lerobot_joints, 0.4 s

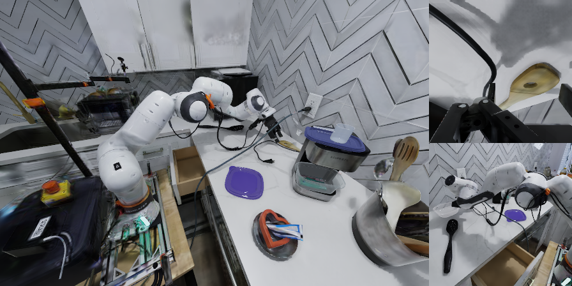R joints 14 50 -10 -64 -38 123 90, 833 -11 35, 30 -58 -76, 89 46 0, 74. Camera 157 -478 515, 35 74 -57, 90 -44 -2
{"j1.pos": 14.2, "j2.pos": 49.6, "j3.pos": -9.6, "j4.pos": -63.5, "j5.pos": -38.2, "j6.pos": 122.8, "j7.pos": 89.5, "grip.pos": 84}

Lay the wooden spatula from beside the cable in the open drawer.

{"j1.pos": 11.8, "j2.pos": 56.3, "j3.pos": -8.6, "j4.pos": -53.5, "j5.pos": -36.4, "j6.pos": 121.7, "j7.pos": 85.6, "grip.pos": 84}
